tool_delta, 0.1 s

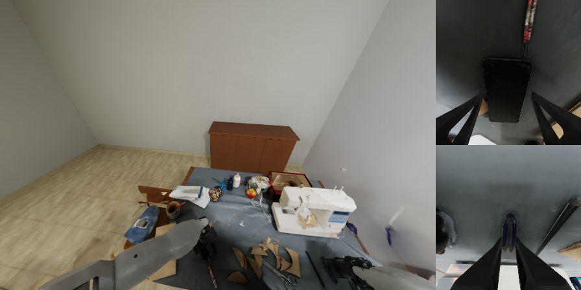R 582 868 180, -1 97 25, -100 0 -4, 23. L -62 852 270, 0 100 1, -84 1 -54, 89. Base. Camera 882, 1 55 83, 100 -1 0

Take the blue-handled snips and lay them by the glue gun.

R500500500500500500517 L507502505499501507501 B500500500
